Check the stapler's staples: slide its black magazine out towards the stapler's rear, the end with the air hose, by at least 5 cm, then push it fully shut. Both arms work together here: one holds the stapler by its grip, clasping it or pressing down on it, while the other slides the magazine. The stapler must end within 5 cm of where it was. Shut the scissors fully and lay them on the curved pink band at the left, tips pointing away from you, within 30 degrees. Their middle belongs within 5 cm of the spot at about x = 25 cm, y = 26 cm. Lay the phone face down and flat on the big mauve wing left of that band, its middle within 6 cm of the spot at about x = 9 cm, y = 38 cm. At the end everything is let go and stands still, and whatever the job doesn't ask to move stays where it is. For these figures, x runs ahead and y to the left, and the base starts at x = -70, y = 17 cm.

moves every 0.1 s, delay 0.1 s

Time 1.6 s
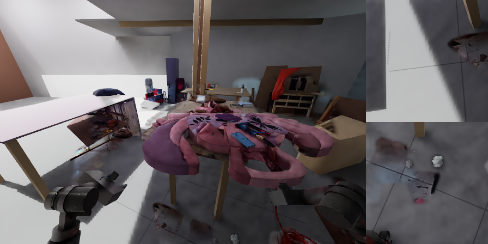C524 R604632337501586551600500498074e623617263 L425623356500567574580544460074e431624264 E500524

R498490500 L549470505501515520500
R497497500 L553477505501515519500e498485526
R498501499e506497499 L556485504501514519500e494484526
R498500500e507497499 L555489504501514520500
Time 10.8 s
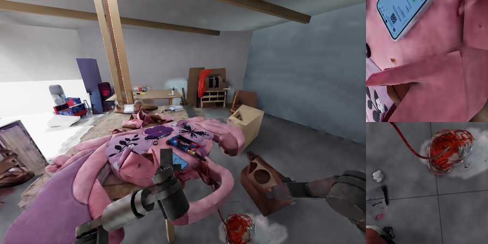C524 R603627336501587550600500499074e625612268 L483608360494565576505576435074e440597289 E500524

B517492480
B517492480
B517492480
B513495486
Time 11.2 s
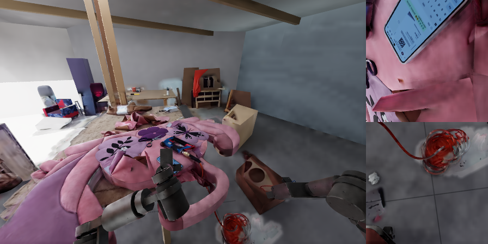C524 R603627336501587550600500499074e625612268 L483608360494565576505576435074e439597289 E500524

B509497492
hold
hold
hold
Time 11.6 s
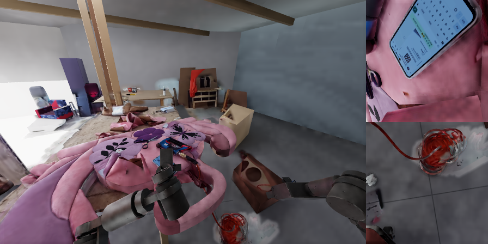C524 R603627336501587550600500499074e625612268 L483608360494565576505576435074e440597289 E501525

hold
E615584
E615584
E573543
